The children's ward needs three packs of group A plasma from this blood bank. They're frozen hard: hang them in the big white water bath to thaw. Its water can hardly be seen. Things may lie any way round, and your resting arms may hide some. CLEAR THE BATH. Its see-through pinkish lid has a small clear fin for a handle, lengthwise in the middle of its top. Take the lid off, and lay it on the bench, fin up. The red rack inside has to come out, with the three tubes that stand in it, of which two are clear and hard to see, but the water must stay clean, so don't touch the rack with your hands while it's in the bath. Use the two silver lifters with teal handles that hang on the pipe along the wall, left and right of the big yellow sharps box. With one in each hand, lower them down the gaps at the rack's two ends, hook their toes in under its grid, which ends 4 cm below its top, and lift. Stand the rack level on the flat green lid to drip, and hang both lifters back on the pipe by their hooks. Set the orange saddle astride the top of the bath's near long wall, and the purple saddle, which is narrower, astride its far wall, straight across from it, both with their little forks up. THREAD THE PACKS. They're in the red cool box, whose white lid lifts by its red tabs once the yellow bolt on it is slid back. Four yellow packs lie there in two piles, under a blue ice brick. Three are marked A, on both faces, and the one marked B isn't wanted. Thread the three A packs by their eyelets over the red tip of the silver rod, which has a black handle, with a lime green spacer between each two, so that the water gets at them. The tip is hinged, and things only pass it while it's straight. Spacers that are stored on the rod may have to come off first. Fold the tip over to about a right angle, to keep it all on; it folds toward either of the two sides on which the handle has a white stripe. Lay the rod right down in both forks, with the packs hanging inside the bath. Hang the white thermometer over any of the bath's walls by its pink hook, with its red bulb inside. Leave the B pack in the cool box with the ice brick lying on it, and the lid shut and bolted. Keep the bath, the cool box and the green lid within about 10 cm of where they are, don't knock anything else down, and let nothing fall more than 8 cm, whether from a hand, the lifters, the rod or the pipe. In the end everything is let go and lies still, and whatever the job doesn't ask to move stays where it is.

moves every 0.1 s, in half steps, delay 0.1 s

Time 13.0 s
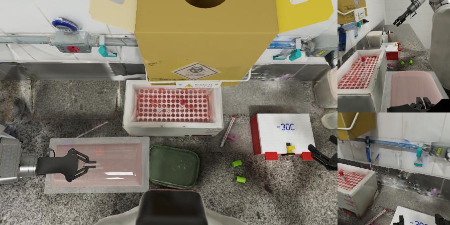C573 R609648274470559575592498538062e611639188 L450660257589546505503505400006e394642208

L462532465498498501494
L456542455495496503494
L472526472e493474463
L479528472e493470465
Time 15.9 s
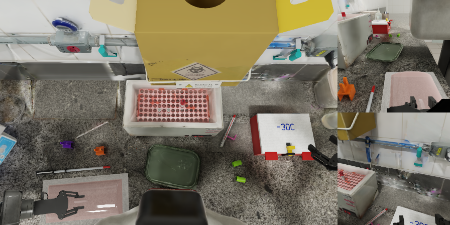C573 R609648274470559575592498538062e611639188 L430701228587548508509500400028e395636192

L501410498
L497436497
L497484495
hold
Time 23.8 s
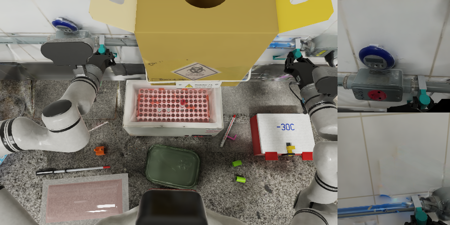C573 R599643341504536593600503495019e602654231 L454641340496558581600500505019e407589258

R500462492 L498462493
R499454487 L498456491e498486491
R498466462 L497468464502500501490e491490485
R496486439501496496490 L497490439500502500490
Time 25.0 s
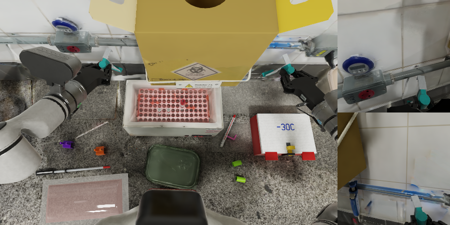C573 R586638324472541587595498531019e611647223 L459634324523561576594505467019e393585236

R452504485497462497490 L508514486494534500490
R452502485497462495490 L506514485494532500490
R452504485495462495490 L510516484492532500490
R452502487495462495490 L515516483492534498490
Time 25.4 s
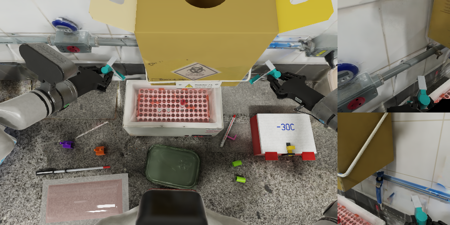C573 R576640321451545574582496557019e614643226 L460637321540565565581508443019e390589230

R452504485495460495490 L515514481492534498490
R452504485495460495490 L515514481490534499490
R452502485495462495490 L517512482491536502490
R450500485495462495490 L521510483494538500490
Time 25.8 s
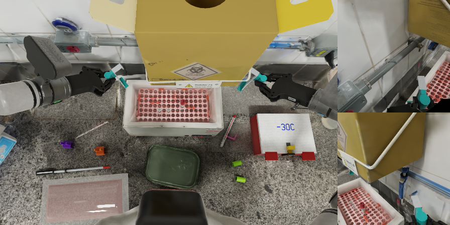C573 R566642318434550556563496578019e614637235 L462640318553569549563506423019e389597235

R450502485495462495490 L519512482494538500490
R452502485497460495490 L520512480492538500490
R452502485497460495490 L520510480493538502490
R472498490497478497490 L516504488496522501490
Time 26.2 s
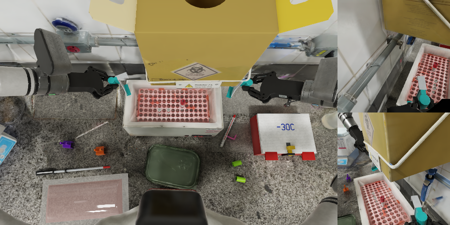C573 R557643315423554533538497592019e612630246 L464642314563572530539504408019e393602244

R475496491499480498490 L515502490496518499490
R472502490499476498490 L511506489496524501490
R470500490497476497490 L514506487496524501490
R483498493499486498490 L513502491498514499490
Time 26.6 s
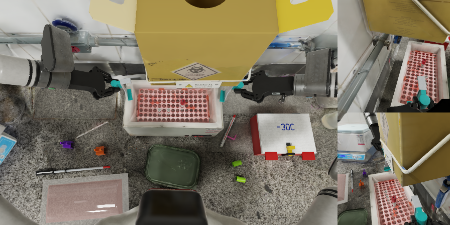C573 R551644313420556519522499598019e608625253 L466643312566573518524502403019e397603251

R486496496501490498490 L508502492498510499490
R487500494499488498490 L506502493498512501490
R486500496499488498490 L508502494498512501490
R488498497501490498490 L507502496498512499490
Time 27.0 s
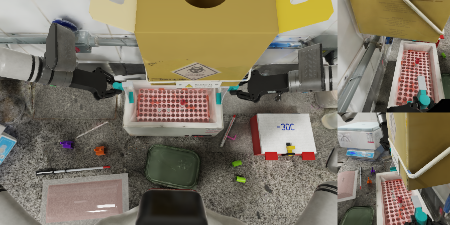C573 R548644312419558511513500599019e606621258 L468644311567574511515501401019e400603255

R489500495501490498490e498480508 L503504495498510499490
R491500496499490498490e498478508 L505504495498508501490
R492496500501492498490 L505502495499508502490
R490496497501492498490 L505502495500508500490
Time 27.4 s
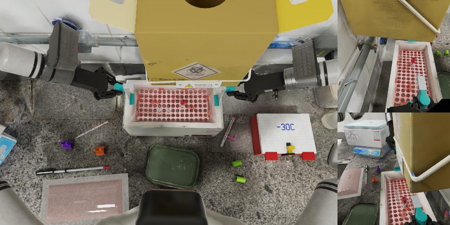C573 R546644311419559505506500600019e604618260 L468644311567574506509501400019e403603258

R494498498 L501502496
hold
hold
hold
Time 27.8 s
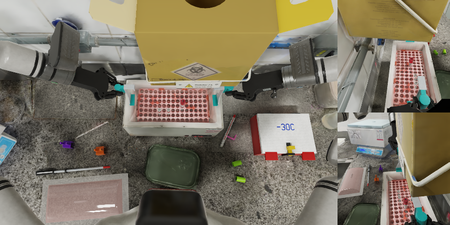C573 R545644311419559503504500600019e603617261 L468645310567574505506500400019e404603258

R501514496501504504490 L502514499
R500526494500508506490 L501526498499502498490
R500536494497506505490 L498534499
R499532498 L500534500
R498532499 L501534498
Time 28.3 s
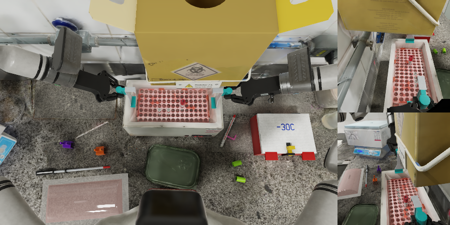C573 R545649310418557506507501600019e605622258 L469649310568573504505500400019e403606258

R500536500 L500534500
R500534500 L500534500
R498532499 L500534500
R498538499 L500538500
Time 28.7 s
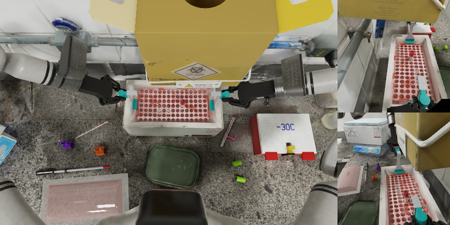C573 R545656310418557506507501600019e604626257 L469656310568573504505500400019e403610257

R501542498 L501540498
R501540498 L501540498
R500538500 L500538500
R498532499 L502530499
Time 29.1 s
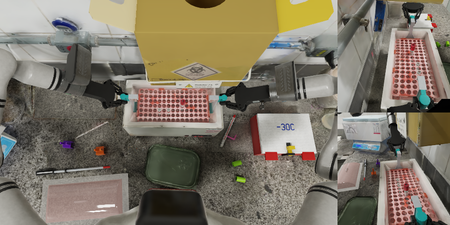C573 R545663310418557506507500600019e604630256 L468664310568573504505500400019e402614257

R498524499 L502524499
R498514499 L502514499
R496506499 L504506499
R490502499 L510502501
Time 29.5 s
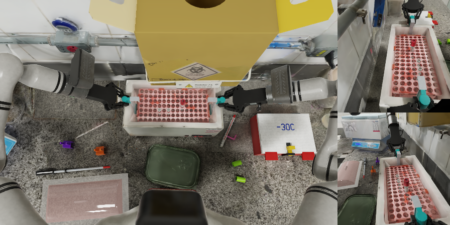C573 R545667310418557506507501600019e603632255 L469668310568573503505500400019e402617256

R484500500 L515500500
R484500500 L516498500
R487502501 L514498502
R492500500 L508498500
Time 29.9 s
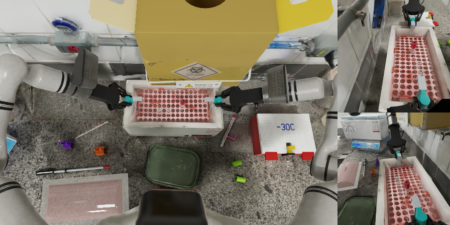C573 R542667310418557506507501600019e603633255 L471668310568573503506500400019e403617257

R496496499 L504494499
R498490499 L502490501
R498486499 L500488500
R498482499 L500482500
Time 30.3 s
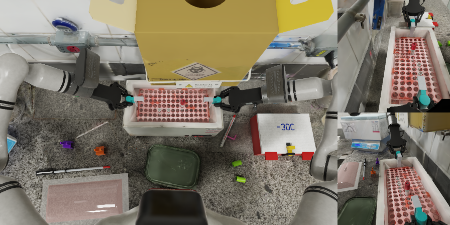C573 R541667310418557505508501600019e603633255 L472667310568574503505500400019e403616257

R500480500 L500478500
R499484502 L501484502
R498490501 L501492502
R498494501
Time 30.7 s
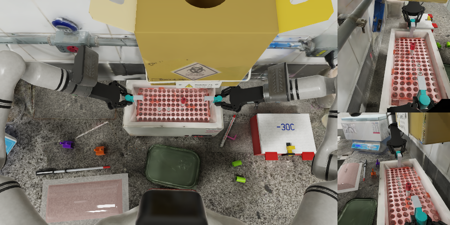C573 R541664310418557505507501600019e603632256 L472664310568574503505500400019e403615257

R498496501
R498496499
R500496500
hold
hold
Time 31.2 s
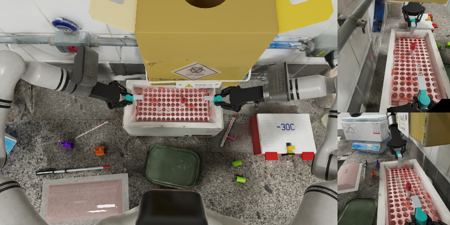C573 R541664310418557505507501600019e603632256 L472664310568574503505500400019e403615257

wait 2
R500482500 L500482500
R500464500 L500464500
R498442501 L499444502
R498430501 L498432499
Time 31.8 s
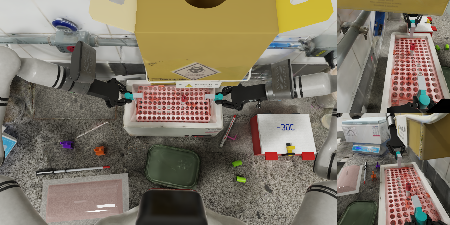C573 R541659310418557505508502600019e603629257 L472659310568573503506499400019e403612258

R499424502 L499426502
R500424500 L499426502
R499428496 L499430498
R500430494 L500432494
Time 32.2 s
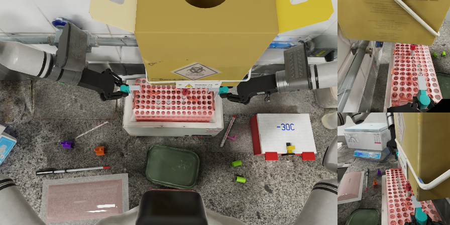C573 R541644310418557505508502600019e604622259 L472644310568573503506499400019e405604259

R500458467502502499490 L501460473502504501490
R501484440502506499490 L500484454502508501490
R503500441499506502490 L498498452500506500490
R503504443499506502490 L498500454500504500490
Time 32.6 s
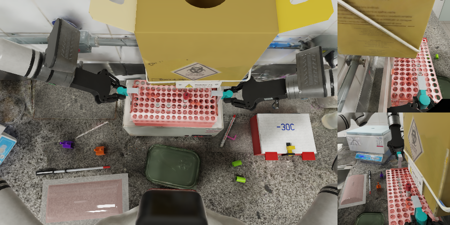C573 R541636301418557508510500600019e609621254 L473636303568573501502500400019e403600257

R500504436500506500490e537524437 L498502452500504500490
R501504434500506500490e535520437 L498502452500506500490
R503502435500508500490 L499502450500506500490e481514478
R501502434500508500490 L499502448500504500490e481516476
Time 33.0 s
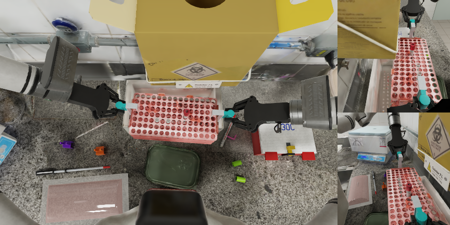C573 R541636288419557511514500599019e615626243 L473636293568573499498500400019e398601252

R501502434499508502490 L499506448500506500490
R502502436499508502490 L499502450500506500490
R501502434500506500490 L499502448498506499490
R501502434500506500490 L499504450500506500490
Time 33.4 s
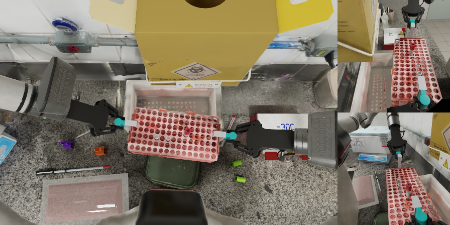C573 R541636273419557515519500598019e619630230 L473636281568573495493500400019e394603247

R501504434498508499490 L501506451500504500490
R499506434498508501490 L499506448499504502490
R498506444499506502490 L499508456499504502490
R501532465 L499534473
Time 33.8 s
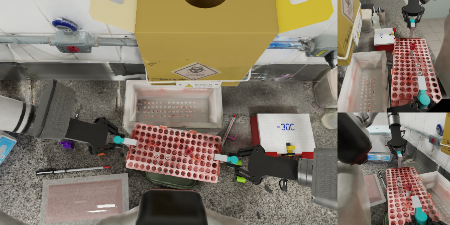C573 R541636259420557519523500597019e620633218 L473637270567574492488500401019e391605241

R501560480 L500560484
R499570487 L501572490
R498570493 L502572494
R497542497 L501546496
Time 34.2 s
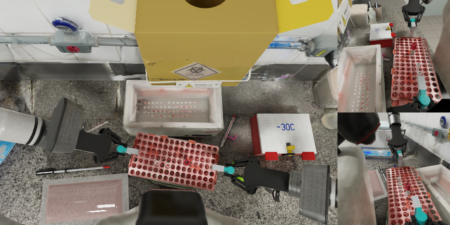C573 R542648255420557520524500597019e615643210 L473648267567574492488500401019e389611237

R497544497 L501546496e502544492
R499562496 L501562496e504554486
R497546495e473522462 L502548494
R496544499e476516458 L503548497
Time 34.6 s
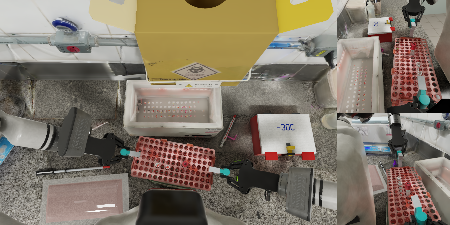C573 R541659254420557519523500597019e607652205 L473659266567574492488500401019e389620234

R502562501 L504564501
R500554500 L501556498
R496546501 L502546499
R496550501e473510468 L502552499
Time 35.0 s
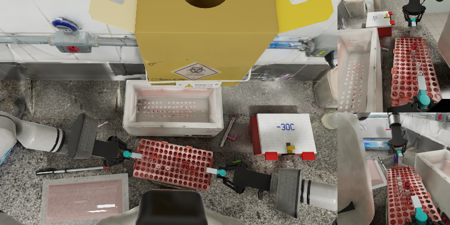C573 R542670254420557520524500597019e601656199 L473670266567574492488500401019e390627231

R498542499e485500465 L502544499
R501530502 L504530499
R499518502 L502520501
R498512501 L502516501
